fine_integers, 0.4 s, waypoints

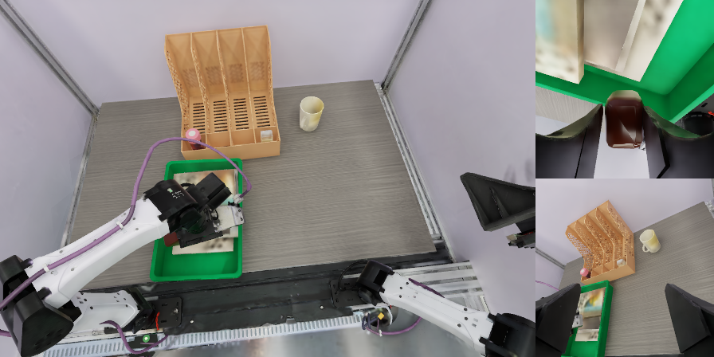R 87 -359 479, 100 6 -5, 2 -85 -52, 89. L 179 156 133, 16 5 -99, -97 -19 -17, 38. Camera -49 -38 826, 46 -3 -89, -10 -99 -2
8691,-35922,47942,-19587,4927,-18340,8940,17889,15592,13274,-23175,18975,-1339,3753

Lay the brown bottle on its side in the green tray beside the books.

8697,-35931,47955,-19588,4921,-18352,8940,12331,17709,13270,-20245,21555,2451,35
